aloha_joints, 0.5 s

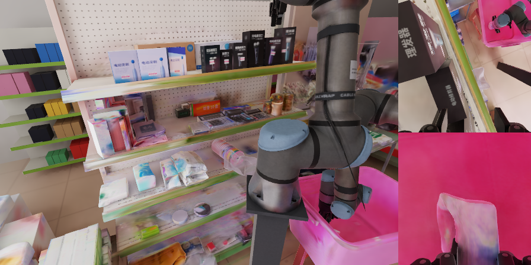R joints -37 -178 -103 4 91 -161, 353 -44 -784, -9 -8 -99, -55 84 -1, 36. L joints -79 -109 -41 -123 91 -274, 575 284 193, -5 0 -100, -96 -27 5, 57. Camera -504 397 146, 88 22 -43, 23 -97 -5
[-1.370, -1.895, -0.721, -2.148, 1.585, -4.785, 0.65, -0.651, -3.114, -1.789, 0.068, 1.596, -2.806, 0.41]

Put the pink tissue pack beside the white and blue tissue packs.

[-1.383, -1.660, -1.300, -1.998, 1.598, -3.686, 0.96, -0.684, -2.779, -2.190, 0.488, 1.665, -2.202, 0.00]
